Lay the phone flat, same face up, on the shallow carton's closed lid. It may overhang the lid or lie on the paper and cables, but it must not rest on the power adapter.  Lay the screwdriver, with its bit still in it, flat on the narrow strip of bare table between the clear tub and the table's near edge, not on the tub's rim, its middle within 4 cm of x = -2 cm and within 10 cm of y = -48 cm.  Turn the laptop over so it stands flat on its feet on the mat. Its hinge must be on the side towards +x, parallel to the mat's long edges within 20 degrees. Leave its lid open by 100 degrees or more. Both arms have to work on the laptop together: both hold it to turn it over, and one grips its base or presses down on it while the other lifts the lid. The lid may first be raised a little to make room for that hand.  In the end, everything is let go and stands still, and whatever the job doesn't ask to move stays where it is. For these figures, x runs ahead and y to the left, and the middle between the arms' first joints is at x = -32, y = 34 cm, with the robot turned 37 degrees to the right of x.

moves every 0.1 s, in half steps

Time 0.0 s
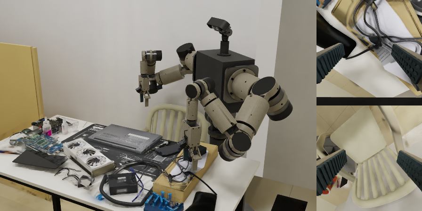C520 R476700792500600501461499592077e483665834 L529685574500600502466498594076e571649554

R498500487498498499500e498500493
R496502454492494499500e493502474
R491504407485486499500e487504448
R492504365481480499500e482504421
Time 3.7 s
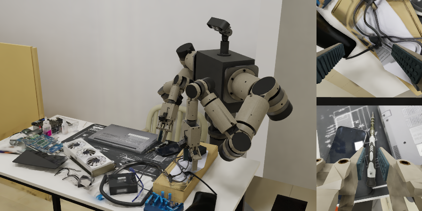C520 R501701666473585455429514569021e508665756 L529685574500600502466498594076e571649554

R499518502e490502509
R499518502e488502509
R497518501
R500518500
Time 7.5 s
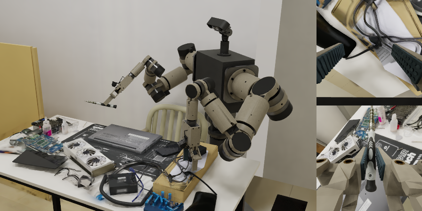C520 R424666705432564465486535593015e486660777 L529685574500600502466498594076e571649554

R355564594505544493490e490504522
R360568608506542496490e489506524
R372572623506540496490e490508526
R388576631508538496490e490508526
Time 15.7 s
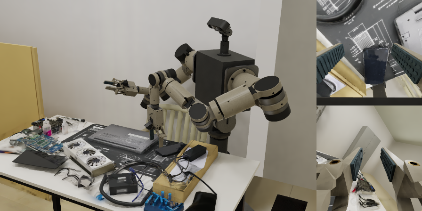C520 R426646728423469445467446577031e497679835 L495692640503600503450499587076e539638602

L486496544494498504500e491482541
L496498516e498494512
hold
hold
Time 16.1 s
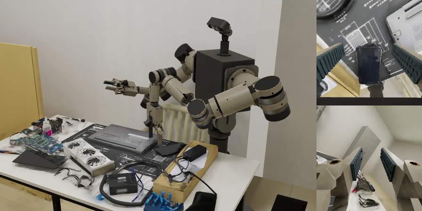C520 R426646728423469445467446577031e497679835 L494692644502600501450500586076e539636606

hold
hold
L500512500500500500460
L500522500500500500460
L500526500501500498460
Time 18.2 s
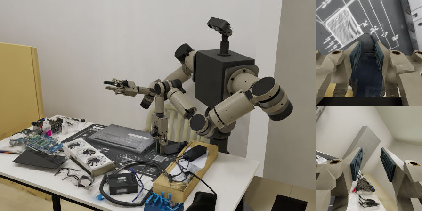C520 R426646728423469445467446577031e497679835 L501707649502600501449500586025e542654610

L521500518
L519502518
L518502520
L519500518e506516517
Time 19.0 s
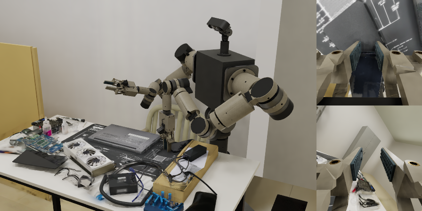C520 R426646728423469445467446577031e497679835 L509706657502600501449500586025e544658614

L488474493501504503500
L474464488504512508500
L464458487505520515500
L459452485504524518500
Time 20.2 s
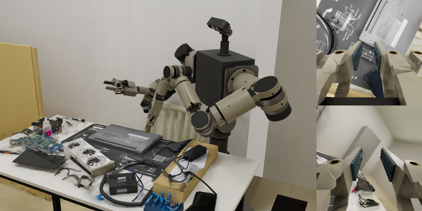C520 R426646728423469445467446577031e497679835 L485678649470593521502479598021e542645598

L495494496
hold
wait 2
R502498494501498503500e498498499
R511496483502496507500e494498493
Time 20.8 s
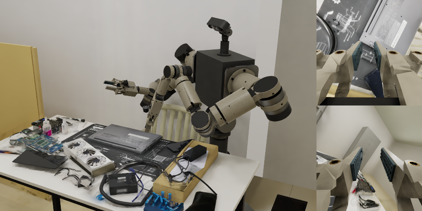C520 R426645727424468444467445577031e496679835 L484677649469593521503479598021e542645597

R525494467500494511500e489498483
R541490447500490517500e484496473
R557488431501486522500e481494465
R575490419501480526500e477492458
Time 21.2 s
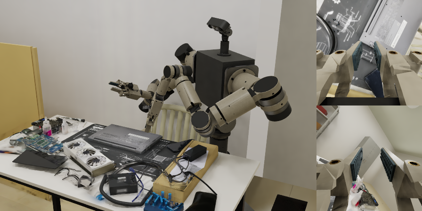C520 R437643715434458437468440573031e493678828 L484677649469593521503479598021e542645597

R595494409501476532500e477490453
R615500402502470535500e475488446
R635510398505464538500e476484444
R652526405506458541500e475480442
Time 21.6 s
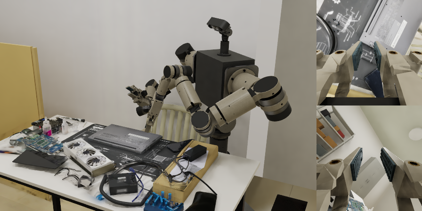C520 R464645694466446424469430564031e488675817 L484677649469593521503479598021e542645597

R666544414510454542500e477476440
R674564427513450541500e479476441
R673586446517446540500e482474440
R664606466521446542500e483472443
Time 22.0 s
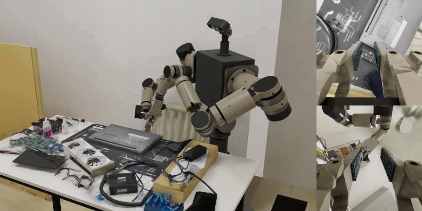C520 R497657681509449414471416547031e483671806 L484677649469593521503479598021e542645597

R648622486523448541500e486472444
R626630506527450537500e490472447
R601630522528454534500e491474454
R577624533527460531500e495476460
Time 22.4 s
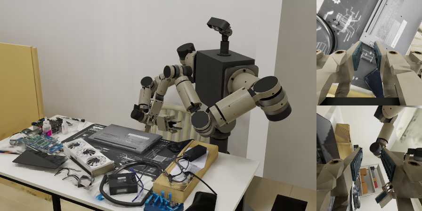C520 R527689683556478420486402517031e481664794 L484677649469593521503479598021e542645597

R553612536526468527500e496480464
R532592535521474523500e497482473
R517566530515480516500e499488480
R508538518510490508500e500492489
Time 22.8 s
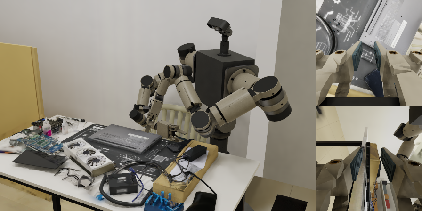C520 R534706689571499430499400501031e481661789 L484677649469593521503479598021e542645597

R502514505e499496497
R500502500
hold
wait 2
R505500491 L500500500495514502500
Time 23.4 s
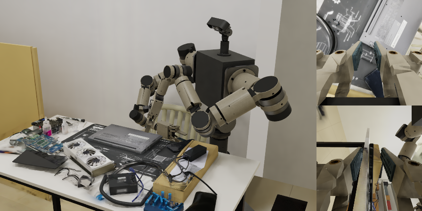C520 R534707689571500430499400500031e481661788 L484677649469593521505479598021e542645597

R509500482 L500500500491530507500
R510500478 L501500498488534509500
R510500478 L501500498489532507500
R509500480 L498498499489532507500e500504506
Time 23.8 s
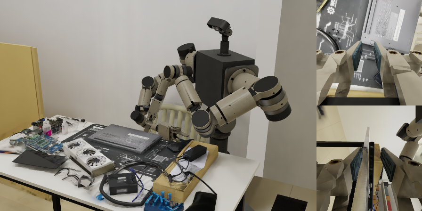C520 R536707685571500430500400500031e483662784 L484677648469593521530488595021e542643595

R509500480 L498500499488532509500e500508511
R511500483e506494479 L501500503491532507500
R510498484e505494481 L500500500489534507500
R509500486 L500500500488534509500
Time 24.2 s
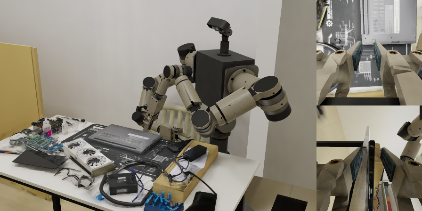C520 R538707682571500430499400500031e484661781 L484677649469593521551497586021e542644596

R509500486 L501500498488532509500e500506506
R511500487 L501500498489532507500e500508511
R511500487 L501500503489532507500
R507500492500500500469 L500500500488532509500
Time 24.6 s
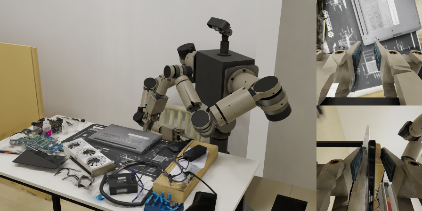C520 R540707679571500430500400500026e485661779 L484677648469593521572509569021e542644596

R501500498500500500469 L498500499489534507500
R500488500500500500480 L500500500489532507500
R500476500500500500490 L500498500491530507500e501510509
R500482500499500502490 L500500500494520504500e501516515
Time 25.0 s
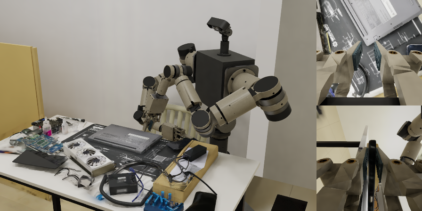C520 R540704679572500430500400500011e484659779 L484677648469593521585517549021e542644596

R501482498499502502490 L501500503495516502500
R501476496500504500490 L500500500493520506500
R501474498500504500490 L498500499493522506500
R500484500 L500500500495512502500
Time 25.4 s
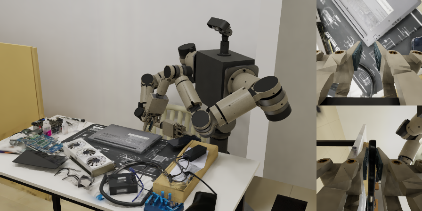C520 R541700678570500429500400499011e481656781 L484677648469593521590522537021e542644596

R501486498498504499490e494504517 L500500500497508501500e500508513
R501484496500506500490e494504523 L500500500497512503500e500512513
R501482498 L502500501497512503500
R501482498498504499490 L500500500497510503500
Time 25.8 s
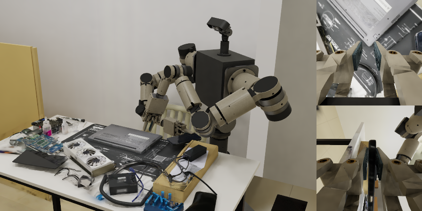C520 R541697678568500426500400499011e480656785 L484677648469593521592524529021e542645597

R501484496 L500500500497510501500
R503486499500504500490 L500500500497510501500
R501490498 L498500499497506501500
R501492498 L500500500497504501500e498506510
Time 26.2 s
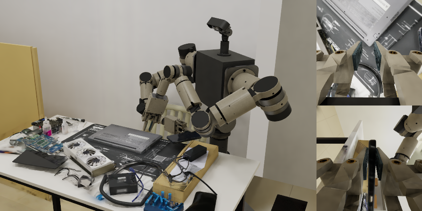C520 R541694677566500425500400499011e479655786 L484677648469593521594526523021e542645597

R501490498500502500490 L500500500497506501500e500508511
R503490499500504500490e498506516 L499500502497506501500
R502492501 L500500500497506501500
R500492500498502499490 L500500500499506502500
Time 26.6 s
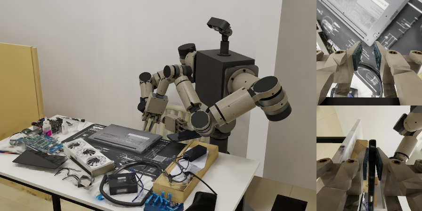C520 R542693677564500423500400500011e478656788 L484677648469593521594527519021e542645598

R501492498
R501492498499502502490 L500500500497504501500
R501494498
R500494500 L500500500500504500500
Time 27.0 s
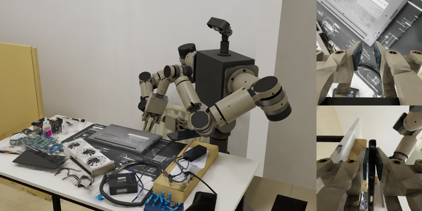C520 R542691677564500423500400500011e478655789 L484677648469593521595528517021e542645598

R500494500500502500490
R501496498 L500500500497504501500
R501496498 L500500500497506501500
R500494500500502500490
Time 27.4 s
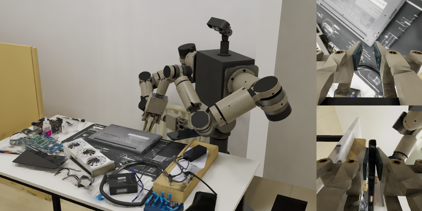C520 R542691677563500422500400499011e478655790 L484677649469593521595528514021e542645598

R500494500e500508511 L500500500497504501500e499506508
R501494498 Le499506508
R501494498 L501500503499504502500
R500496500500502500490 L501500498499506502500
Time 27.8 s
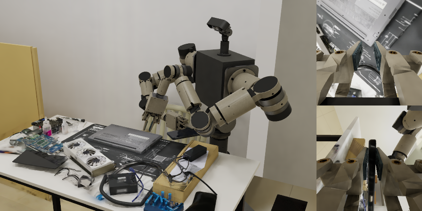C520 R542690676562500421500400499011e478656791 L484677649469593521595529512021e542646598

R500496500
R502496501
hold
hold
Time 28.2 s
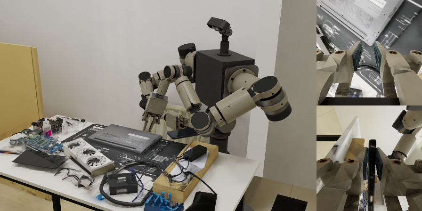C520 R542689677561500421500400499011e478656791 L484677648469593521595529511021e542646598

hold
R507500492498502499490 L500500500494516504500
R514500484500504500490 L500500500489530507500
R518500481500504500490 L500500500489532507500
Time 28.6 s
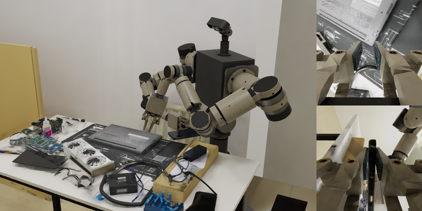C520 R543689675560500420500400499011e478657791 L484677648469593521595532498021e542645597

R519500483 L500500500489532507500
R519500483500504500490 L500500500488532509500
R520500482 L498500499488532509500
R519500483500502500490 L499500497494518504500e500508511
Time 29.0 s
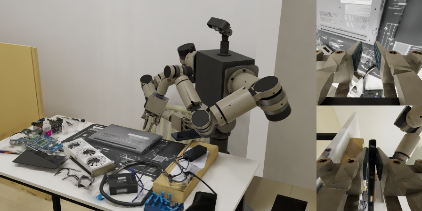C520 R548689670558500418500400500011e481660788 L484677648469593521589536472021e542644596

R517500483500504500490 Le500514517
R519500483 L501500504
R521500484498504499490
R520500482
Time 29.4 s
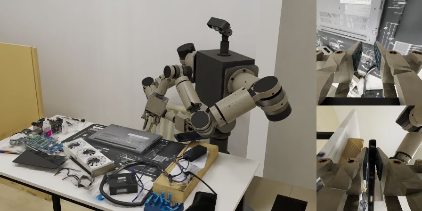C520 R551690667555500417500400500011e483664786 L484677648469593521589536471021e542645597

R520498482500502500490
R517500483500504500490
R516500485
R516502487500502500490
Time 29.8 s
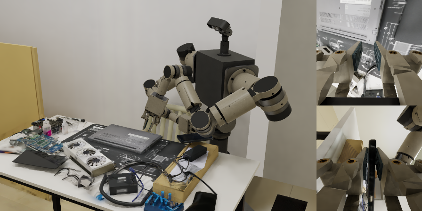C520 R555690663554500416500400500011e486666784 L484677648469593521588536471021e542645597

R513504488
R509508493
R505512498500502500490 Le501506509
R503512499 Le500506511
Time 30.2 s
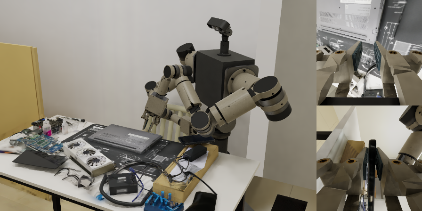C520 R556692662552500415500400500011e488668783 L484677648469593521588536471021e542646598

R500510500
R500510500
R500510500
R502504501
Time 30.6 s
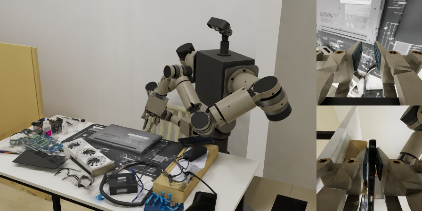C520 R556693662552500415500400500011e489669783 L484677648469593521588536471021e542646598

hold
R500500500500500500523
R500500500500500500523
R500500500500500500519
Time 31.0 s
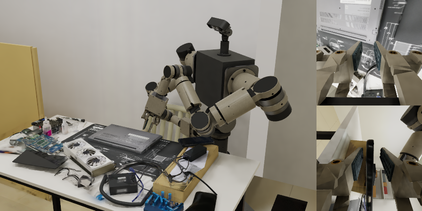C520 R556693662552500415500400500031e489670783 L484677648469593521588536471021e542646599

hold
hold
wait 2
R497500509
R492500521
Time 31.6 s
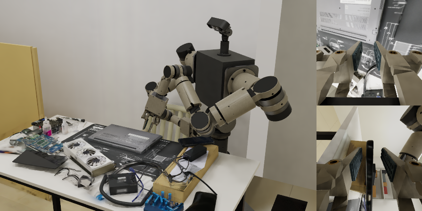C520 R556693663552500415500400500032e488670784 L484677648469593521588536471021e542646599

R489500524
R487500525
R488502526
R489502524
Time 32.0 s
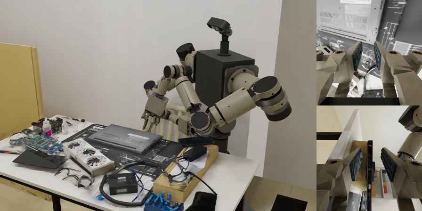C520 R554693668552500415500400500032e486669789 L484677648469593521588536471021e542646599

R493500512
R493496512
R494492517500498500500
R492492516500496500500e483480505
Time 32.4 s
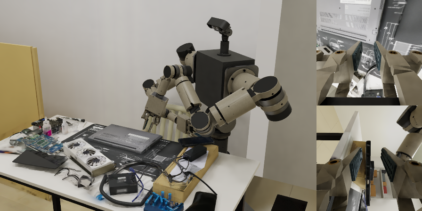C520 R552692672553500415500400500032e484668792 L484677648469593521588536471021e542646599

R494494511e489482502
R495492509500498500509
R495490509500496500509
R495490507500496500506
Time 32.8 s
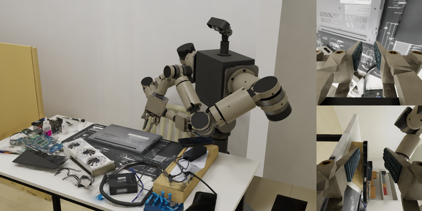C520 R551690674555500417500400500040e482664792 L484677648469593521588536471021e542646599

R496490505
R496492505
R496492505500498500500
R498492506
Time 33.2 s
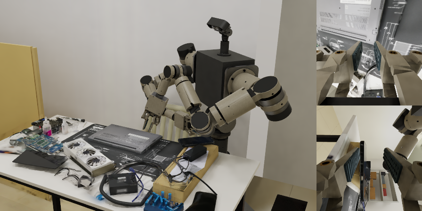C520 R551688674556500417500400500040e481662792 L484677648469593521588536471021e542646599

R498494506502498501500
R497494503
R497494503500498500500
R499496504
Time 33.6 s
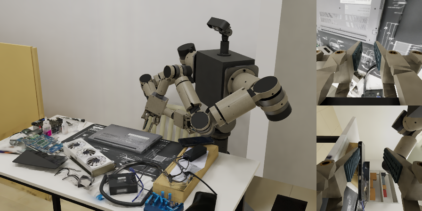C520 R550687676558500418500400500040e479660792 L484677648469593521588536471021e542646599

R499498504
R499496504
R497496501500498500500
R497496501
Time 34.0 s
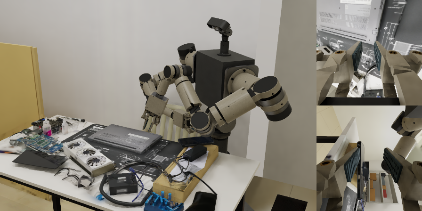C520 R550686676558500419500400500040e479659793 L484677648469593521588536471021e542646599

R499498502
R499496504
R499496504500498500500
R497496501
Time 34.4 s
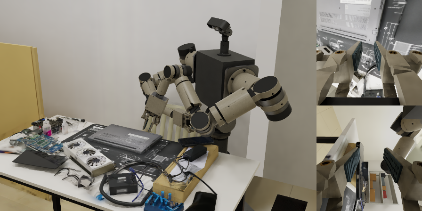C520 R550685677559500419500400500040e478658793 L484677648469593521588536471021e542646599

R497498501
R499496502
R499496502
hold
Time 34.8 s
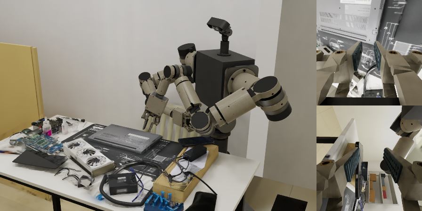C520 R549685677559500419500400500040e478657793 L484677648469593521588536471021e542646599

hold
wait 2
L499502504e500500500
L491508514502506501500e500498500
L480514525506510502500e501498498
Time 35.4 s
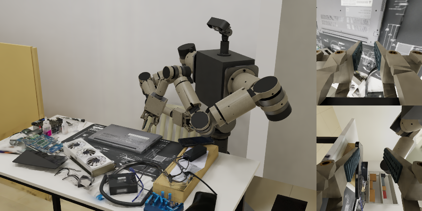C520 R549685677559500419500400500040e478657793 L482678651469592523587537469021e542646599

L472520535508514503500e501498498
L463526542509516505500e500498500
L454528545510518508500e498498499
L448532543511518510500e499496497
